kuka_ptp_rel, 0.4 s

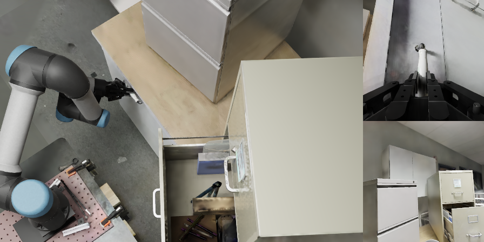R joints -146 -25 111 -216 -149 121, 516 260 -82, 76 -52 -39, -46 1 -89, 12. Camera 196 -540 1645, 22 30 -93, 80 -60 0

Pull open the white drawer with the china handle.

PTP_REL {A1 1.06, A2 -0.36, A3 1.81, A4 -0.06, A5 -0.68, A6 1.61}
GRIP(0.0)
